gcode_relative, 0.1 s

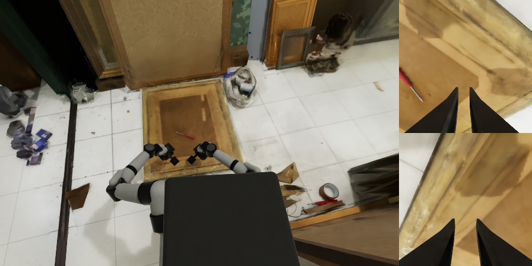R 452 -14 104, 1 -1 -100, 76 65 0, 27. L 454 198 149, 14 -16 -98, -63 75 -21, 14. Camera -147 19 1417, 51 -2 -86, -5 -100 -1

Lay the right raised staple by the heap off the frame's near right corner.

T1 G91 G1 X0.1 Y5.8 Z-0.2 A0.0 B0.0 C0.0 S28.4
T2 G91 G1 X-1.3 Y5.4 Z0.0 A0.0 B0.0 C0.0 S14.6
